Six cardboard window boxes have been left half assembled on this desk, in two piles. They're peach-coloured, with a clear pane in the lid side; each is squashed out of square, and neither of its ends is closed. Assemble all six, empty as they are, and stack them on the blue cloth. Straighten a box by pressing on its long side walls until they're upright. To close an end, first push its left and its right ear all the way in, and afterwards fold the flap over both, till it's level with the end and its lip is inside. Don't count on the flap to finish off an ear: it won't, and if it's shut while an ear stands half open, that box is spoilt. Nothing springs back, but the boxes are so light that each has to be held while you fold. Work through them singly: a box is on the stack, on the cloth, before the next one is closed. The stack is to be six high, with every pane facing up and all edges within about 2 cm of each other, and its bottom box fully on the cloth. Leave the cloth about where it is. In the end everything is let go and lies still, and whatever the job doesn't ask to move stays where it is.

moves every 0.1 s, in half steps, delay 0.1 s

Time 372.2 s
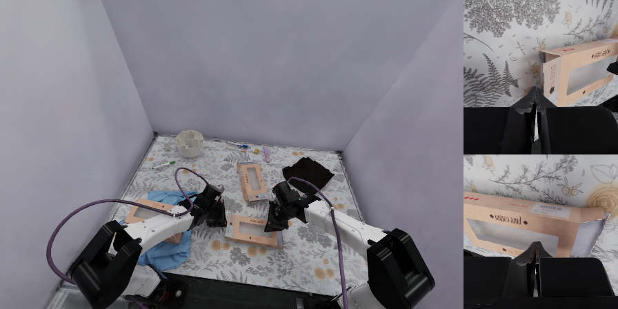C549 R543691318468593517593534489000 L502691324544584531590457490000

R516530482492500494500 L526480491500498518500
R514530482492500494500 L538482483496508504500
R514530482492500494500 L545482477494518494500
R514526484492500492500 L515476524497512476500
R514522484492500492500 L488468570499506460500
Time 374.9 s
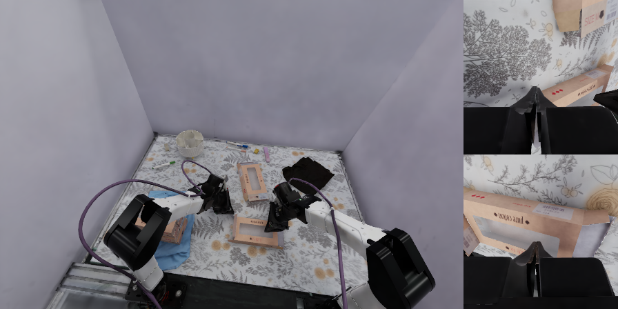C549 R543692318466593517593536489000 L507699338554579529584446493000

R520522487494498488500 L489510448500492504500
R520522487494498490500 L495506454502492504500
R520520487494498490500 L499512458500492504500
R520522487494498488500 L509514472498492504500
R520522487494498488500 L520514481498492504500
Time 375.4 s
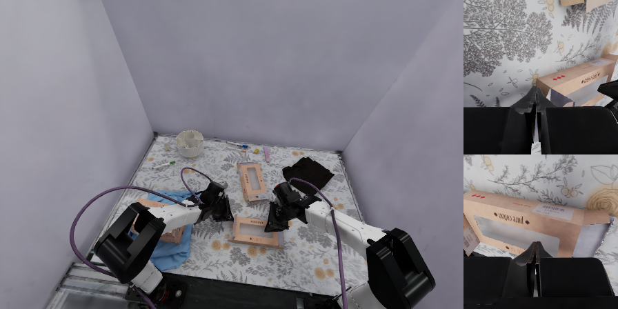C549 R543692318466593517593536489000 L509698331554578531583445491000

R520520487494500488500 L524510493498494504500
R520520487494500488500 L524508497500494504500
R520522487494500488500 L512516484496498504500
R520520487494500488500 L501522468492502506500
R520522487494500488500 L465510449488498504500
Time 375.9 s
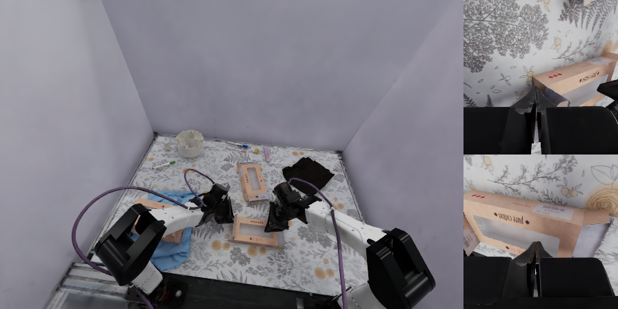C549 R543692318466593517593536489000 L510698330553579532584447492000

R520520487494498488500 L428496428482494506500
R520520487494500488500 L425482398486490506500
R520522487494500488500 L437470386492486508500
R520520487494500488500 L463490379496492506500
R520520487494500488500 L475520375494496508500
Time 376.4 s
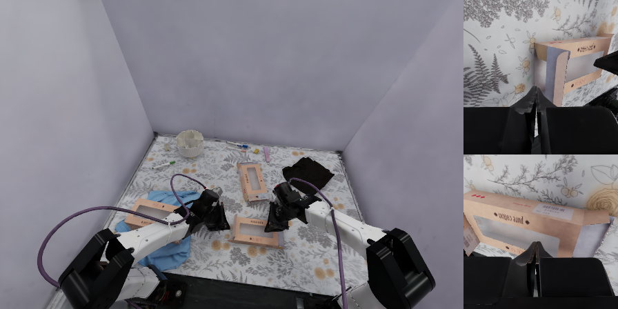C549 R543692318466593517593536489000 L504688316556576534582443491000

R520522487494500488500 L475566401490498512500
R520522487494500488500 L474594427490500514500
R520522487494500488500 L486574486492498510500
R520522487494500488500 L501540534498498502500
R520520487494500488500 L510514566502494498500
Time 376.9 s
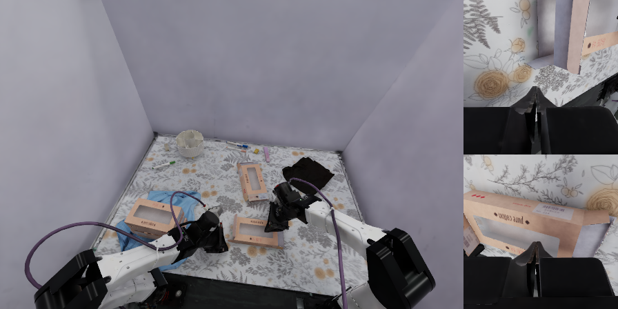C549 R543692318466593517593536489000 L502697303555579527584446490000

R520522487494500488500 L512502576504492496500
R520522487494500488500 L520496559504494496500
R520522487494500488500 L521502541502496498500
R520522487494498488500 L527506523502496502500
R520520487494500488500 L530508515502494504500
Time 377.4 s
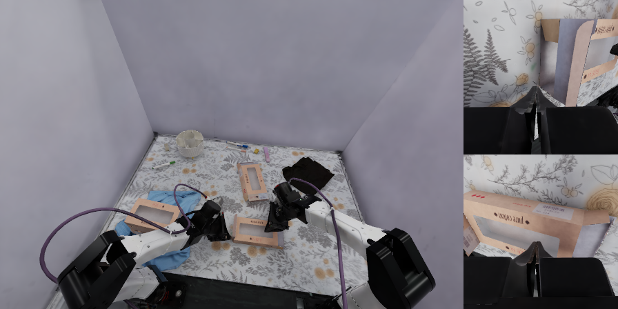C549 R543692318466593517593536489000 L505697314555578531583444492000

R520520487494500488500 L532508505502496504500
R520520487494500488500 L532508499502496504500
R520520487494500488500 L512514498498500506500
R520520487494498488500 L500520494496502508500
R518520490494498490500 L462506491492500516500
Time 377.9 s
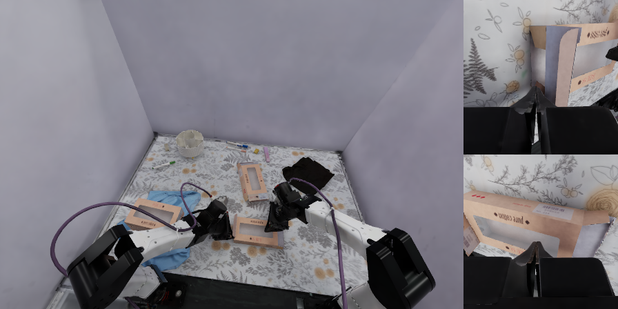C549 R543692318466592517593536489000 L508697314554579531584447491000

R518520490494500490500 L424494490491498524500
R518520490494498490500 L402464497495492538500
R518520490494500490500 L398438507503488550500
R518520490494500490500 L436426504504492558500
R518520490494500490500 L462436497500494564500
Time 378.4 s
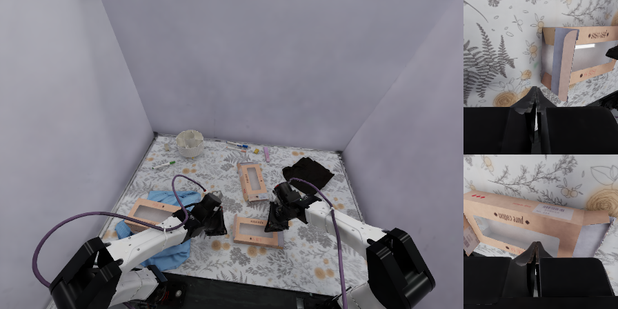C549 R543692318466592517593536489000 L500685318543583536590457492000

R518520490494498490500 L494464488496500556500
R518520490494500490500 L512490488493504546500
R518520490494500490500 L494516488491500536500
R518520490494500490500 L480524491493496526500
R518520490494500490500 L470522491495492520500
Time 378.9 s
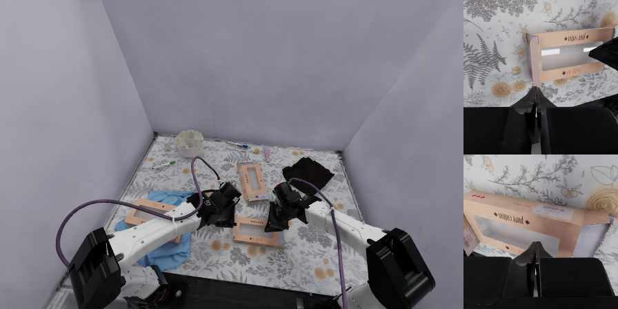C549 R543692318466592517593536489000 L505676318530589534595473486000

R518520490494500490500 L472520493496492516500
R518520490494500490500 L476518495498492514500
R518520490494500490500 L478516497498492514500
R518520490494500490500 L482514496498494512500
R518520490494500490500 L488512494498496508500
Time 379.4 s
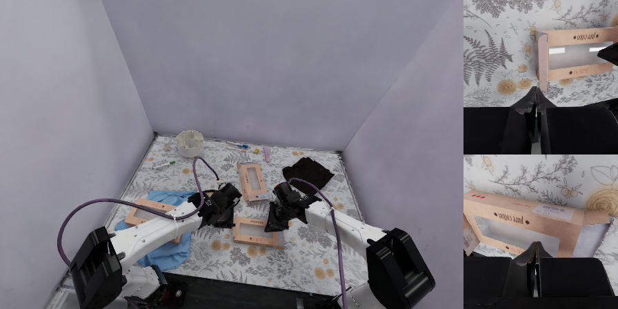C549 R543692318466592517593536489000 L503677318525591534597478488000

R518520490494500490500 L494510496498498506500
R518520490494500490500 L498506498
R518520490494500490500 L498506498
R518520490494500490500
R518520490494500490500
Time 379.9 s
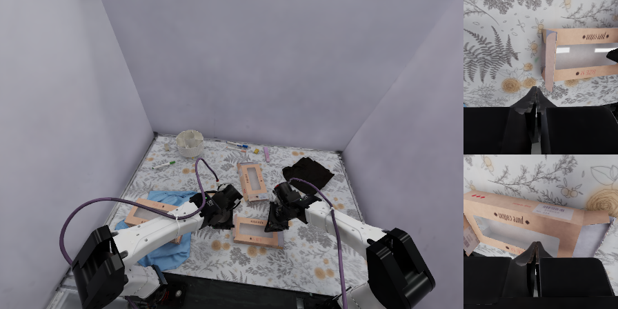C549 R543692318466592517593536489000 L502678317522592534598481490000

R518520490494500490500
R518520490494500490500 L536496509500500498500
R518520490494500490500 L571494520500498498500
R518520490494500490500 L605496533504498492500
R518520490494500490500 L621498543510500488500
R518520490494500490500 L579526528508498490500
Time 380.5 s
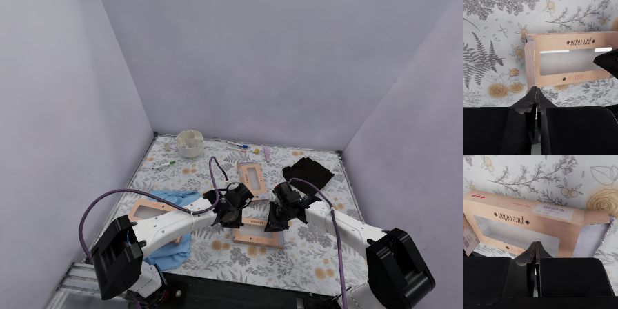C549 R543692318466592517593536489000 L513680319522592532598481489000

R518520490494500490500 L542550517504498496500
R518520490494500490500 L506554510502500498500
R518520490494500490500 L486558504500502500500
R518520490494500490500 L472534503498504496500
R518520490494500490500 L466506505500506490500
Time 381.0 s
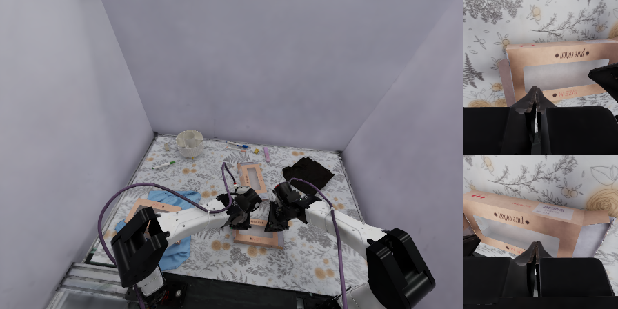C549 R543692318466592517593536489000 L515690320521593531598482489000

R518520490494500490500 L458488511500506490500
R518520490494500490500 L452474509504506490500
R518520490494500490500 L454484513506506490500
R518520490494500490500 L456496511506504490500
R518520490494500490500 L466518509504504492500
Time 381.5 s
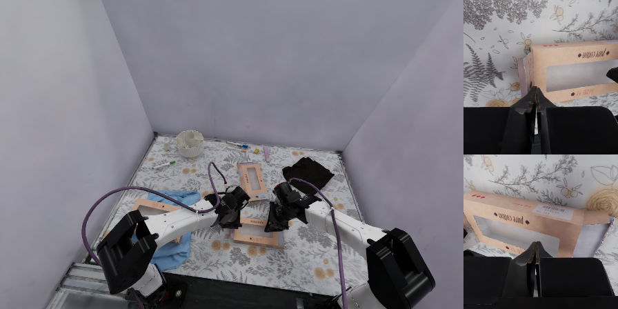C549 R543692318466592517593536489000 L507689322524591532597478489000

R518520490494500490500 L472534509502504496500
R518520490494500490500 L484544502502502498500
R518520490494500490500 L490552498500502500500
R518520490494500490500 L512536508504500500500
R518520490494500490500 L530522515506498500500
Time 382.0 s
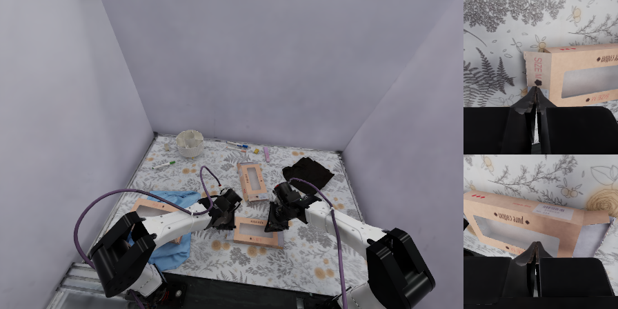C549 R543692318466592517593536489000 L505695322525591532597477490000

R518520490494500490500 L542510511506498502500
R518520490494500490500 L552498505506500500500
R518520490494500490500 L536490503504504498500
R518520490494500490500 L514486502502506498500
R520520483492498488500 L476482495494504496500
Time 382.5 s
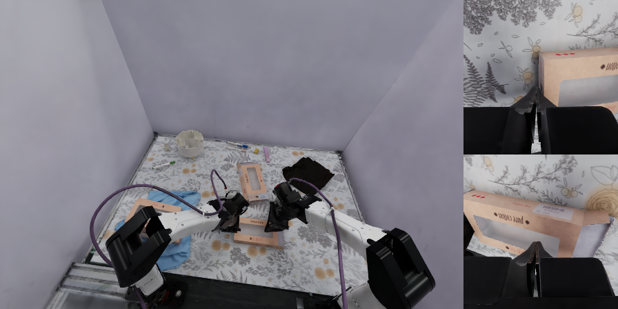C549 R543692318466592517593536489000 L508698321520592533598483489000

R521522479492496488500 L444478484488504496500
R530482511504508488500 L446438493492502494500
R541444541516520488500 L458404505500498490500
R532430499536522489530 L502398508504496494500
R517418458556522493530 L536404511506496496500
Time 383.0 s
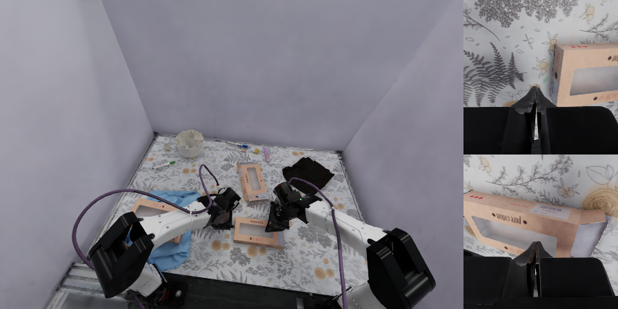C549 R549691317474594522594529485017 L503687323522592533598480491000

R496408424553516519540 L583438478492512492500
R484408422541514543532 L616472439478528489500
R477418457529514553540 L591510466455526481500
R471434463521510551536 L556522508439516472500
R465468475513502540521 L517532528451502477500
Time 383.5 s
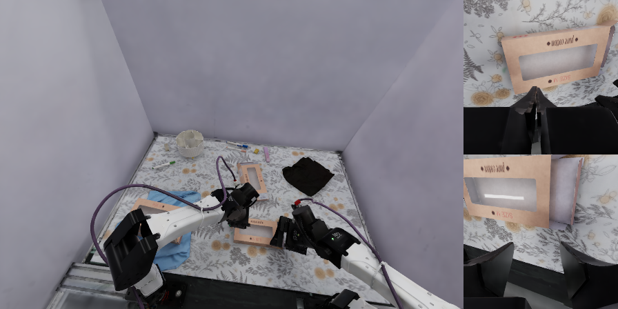C549 R553683300468585540591540487076 L519684319531593518595472485000

R468496487509500528509 L502536518472500487500
R466496501507498522500 L510520484486508492500
R464480509507498520500 L517508476494512492500
R460460519511498522500 L510506484496508492500
R459456521511498522500 L506506490496506494500
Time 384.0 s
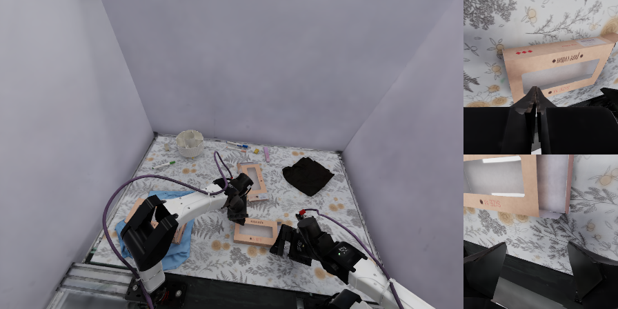C549 R554688296465585540589543486084 L518688323533594510594468492000

R460456519511498522500 L506506490496506494500
R460458519511498522500 L506504490496506494500
R464458517511498520500 L504504492496506496500
R472464515508498516500 L502504494498504496500
R482470512508498510500
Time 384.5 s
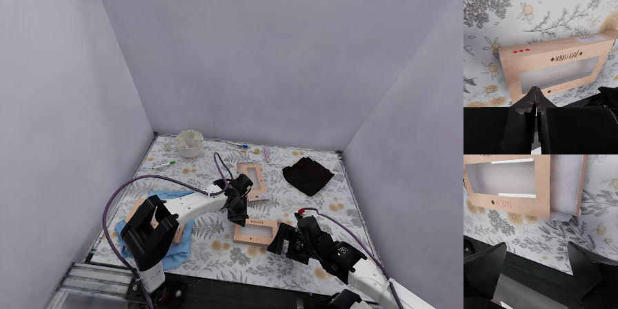C549 R550685298459581542586550488084 L519688322535593507593465490000

R490478510506500506500
R498490504
hold
R504504498
R504504498
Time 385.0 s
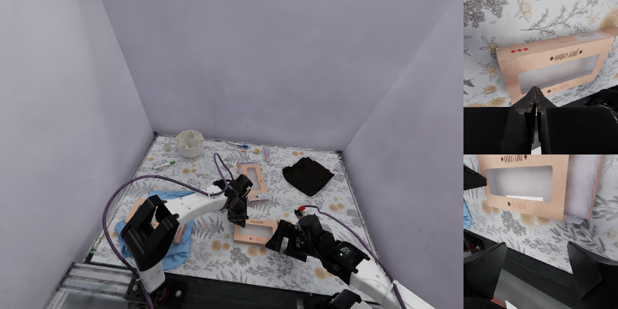C549 R548682299456579543584552490084 L519689322536593506593464489000

R504504498
R504504498
R504504498
R502504498
R502502498
R502504498
R502502498
R500516500502500498500 L500508504498504498500
R498528502504500498500 L502516508498508494500
R500544502502498498500 L498526504496508498500
R504562504500496496500 L492536502494504502500
R503544528500496500500 L482540496494502508500
R497514554506496504500 L474540493494502512500
R500498570508498506500 L478524495496500508500
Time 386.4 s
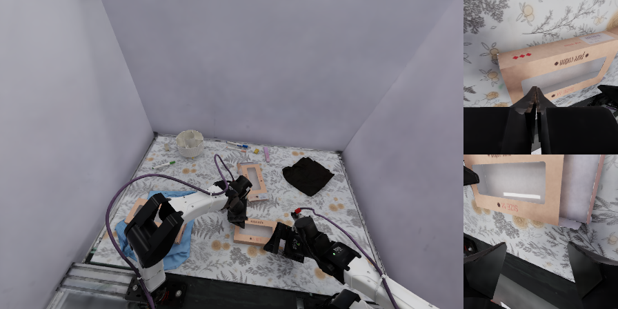C549 R548689300457581541585551489084 L518693321536593504593465487000

R498490576510498506500 L478512497500500506500
R492490566510500504500 L476520497500498510500
R489494552510500504500 L472526495502496514500
R479496537510502500500 L474526495500496514500
R471498533510504498500 L474526495500496514500
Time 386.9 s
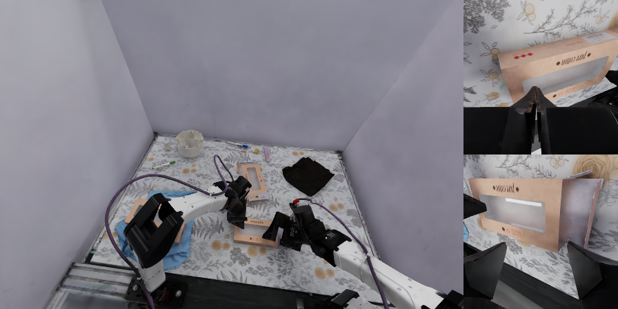C549 R548689309457580543584552488084 L518693321537593504592464487000

R463498525508502498500 L472526495498496516500
R457498521506500500500 L474526495498496516500
R466498513506494502500 L472526495498496516500
R468498505504484508500 L472526497500496516500
R501486524500486510500 L472526497498496514500
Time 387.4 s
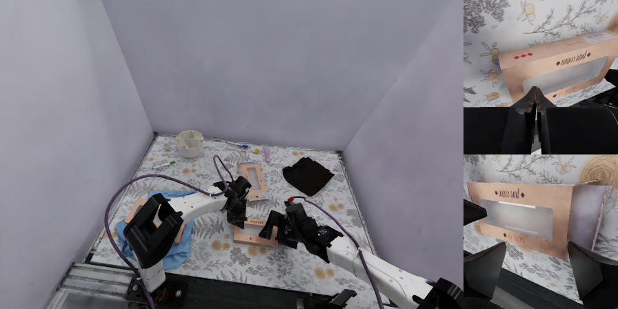C549 R545690310462582543588546489085 L518693321537593504592464487000

R533474543494488512500 L474524497500496514500
R538452587498494514500 L474524497498498514500
R539440615504496510500 L474524495498498514500
R519462620506492506500 L474524495498498516500
R507488618508492504500 L474524495498498516500
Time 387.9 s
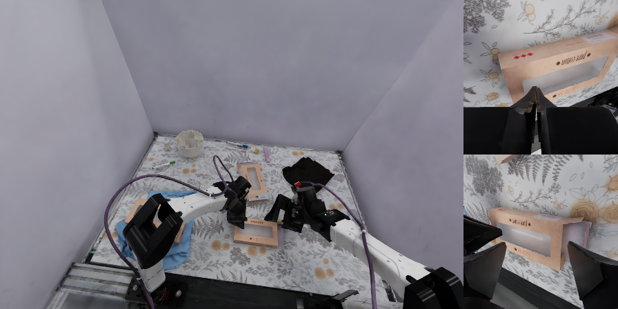C549 R551680329457578546584553489085 L518693321537593505592464488000

R508542568498494500500 L474524495498498516500
R511580526492496498500 L474524495498498516500
R506568484496498496500 L474524495498498516500
R501544464502502496500 L474524495498498516500
R499524448504502498500 L474524497498498516500
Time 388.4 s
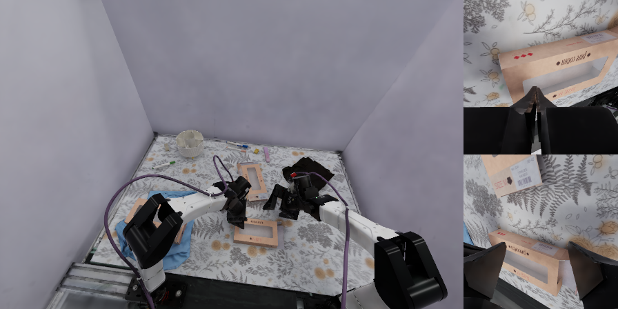C549 R552691333459581541585550487085 L518693321537593505592464488000

R493504446508502498500 L474524497498498514500
R489494458510504500500 L474524497498498514500
R487498468508506500500 L474524495498498516500
R482504486504506500500 L474524495498498516500
R476504499502506500500 L474524495498498514500
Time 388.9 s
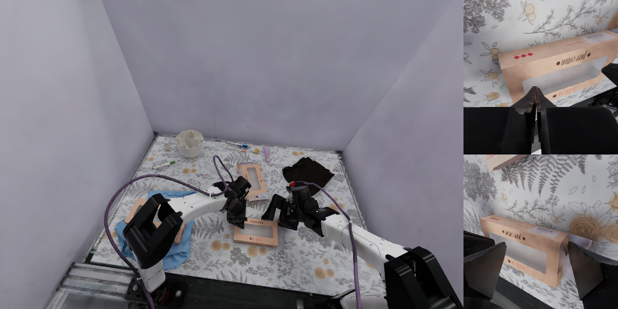C549 R548689326458580543586551489085 L518693321537593505592464488000

R472500509504504502500 L474524495498498514500
R468498515504502502500 L474524495498498514500
R474502503502498502500 L474524495498498514500
R480506491500494504500 L474524495498498516500
R517506468494496500500 L474524495498498516500
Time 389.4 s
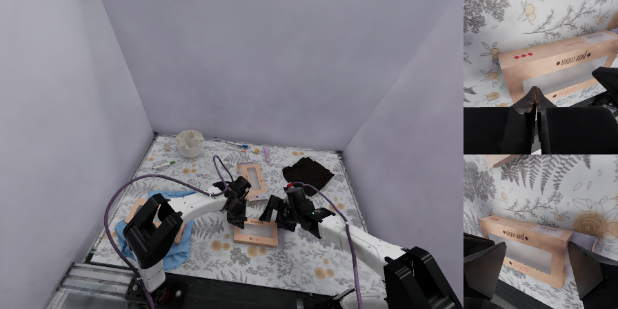C549 R547690326462581544587547488085 L518693321537593505592464488000

R555506445486498492500 L476524495498498514500
R575480444491500468495 L474524495498498514500
R589454454499502446495 L474524495498498514500
R593464459496502424488 L474524495498498516500
R599480463492502412492 L474524495498498516500
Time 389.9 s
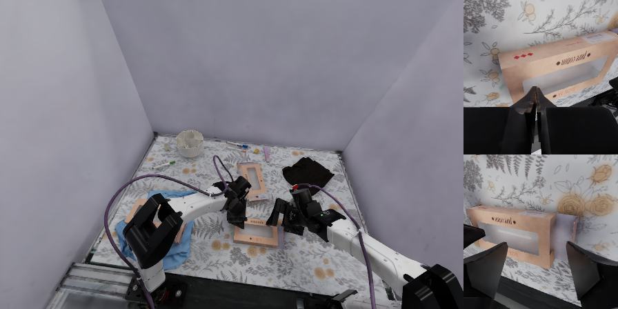C549 R555682321478587544594530487076 L518693321537593505592464488000

R583510466486502412488 L474524495498498516500
R565528468482502416493 L474524495498498516500
R539540475484500436495 L474524495498498514500
R525542477489498456500 L474524495498498514500
R528528483495504472500 L474524495498498516500
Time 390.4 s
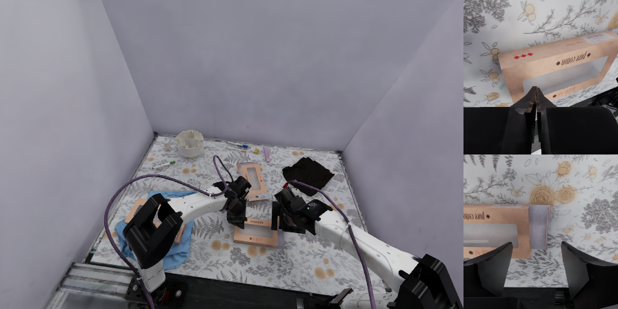C549 R559685317507593537599496491067 L518693321537593505592464488000

R528518491498506482500 L474524495498498516500
R526514493498506486500 L474524495498498514500
R526514493498506488500 L474524495498498514500
R524514493498506488500 L474524495498498516500
R524514493498506488500 L474524495498498516500
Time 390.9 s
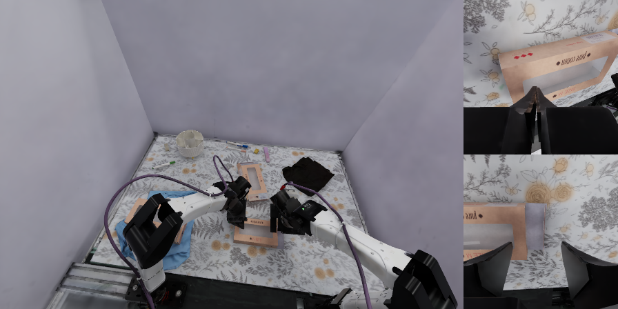C549 R560685316510592538599493490067 L518693321537593505592464488000

R522514493496504490500 L474524495498498514500
R518512492496502492500 L474524495498498514500
R512510492496502496500 L474524495498498516500
R506506494 L474524495498498516500
R502502498 L474524495498498514500
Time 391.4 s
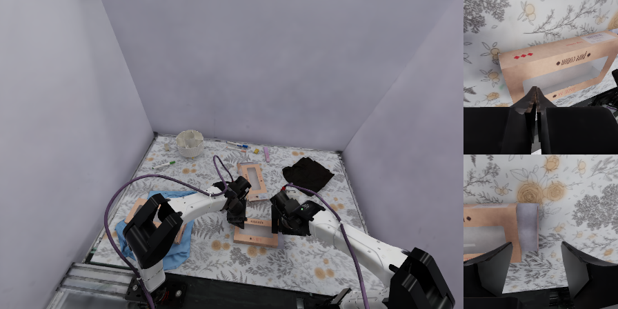C549 R562687315515592536599488489067 L518693321537593505592464488000

L474524495498498514500
L474524495498498516500
R510512496498500494480 L474524495498498516500
R520522489498498488480 L474524495498498514500
R516534494500500490477 L474524495498498514500
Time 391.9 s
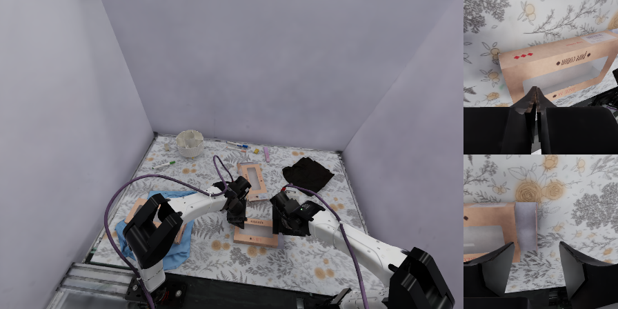C549 R564688315517592535598486489048 L518693321537593505592464488000

R506536502502500494490 L474524495498498514500
R494534514506500500493 L474524495498498516500
R488532518508500502500 L474524495498498514500
R488528514508500504500 L474524495498498514500
R486526514508500504500 L474524495498498516500
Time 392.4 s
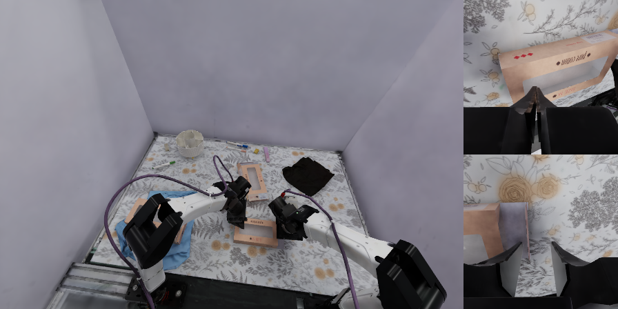C549 R566696313521592533598481488039 L518693321537593505592464488000

R486524512508500502500 L474524495498498516500
R486522512506500502500 L474524495498498514500
R482514514508498500480 L474524495498498514500
R480512519508498502480 L474524495498498514500
R482508518506500498467 L474524495498498516500
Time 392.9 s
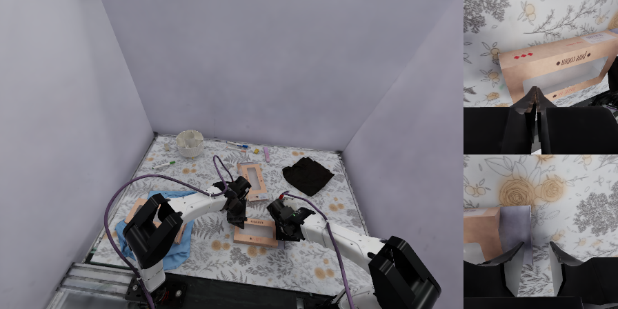C549 R564698314520591535598482489020 L518693321537593505592464488000

R490502516504502494480 L474524495498498514500
R500502512500502488489 L476524495498498514500
R500504508500500490500 L474524495498498514500
R500496508500500490500 L474524495498498514500
R496490508500500490500 L474524495498498516500
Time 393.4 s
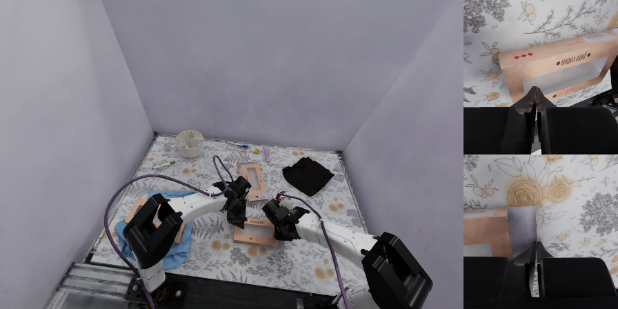C549 R563698314524591534597479488002 L518693321537593505592464488000

R490484510502500490499 L474524495498498516500
R486478512502500490499 L474524495498498514500
R480476513502500492499 L474524495498498514500
R474474513 L474524495498498514500
R470476513504498500514 L474524495498498514500
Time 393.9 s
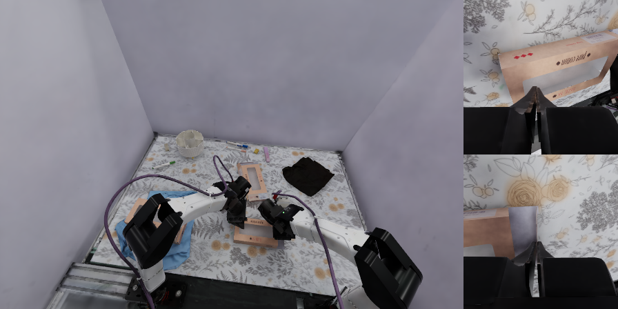C549 R563697314532589532595470489002 L518693321537593505592464488000

R466480513504498504508 L476524495498498514500
R456470509500494514507 L474524495498498514500
R452464501497494522500 L476524495498498514500
R456456495495490538500 L474524495498498516500
R460446489493488552500 L474524495498498516500
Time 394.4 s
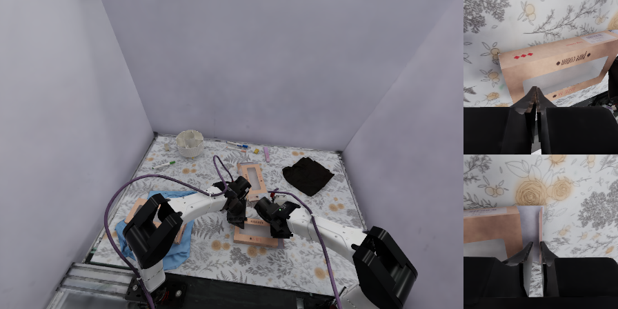C549 R559694314526591531596475490010 L518693321537593505592464488000

R484440502508494562491 L474524495498498514500
R506440516520502565491 L474524495498498514500
R504460516517502550500 L476524495498498514500
R486474516513494534500 L476524495498498514500
R468484517509488522500 L476524495498498514500
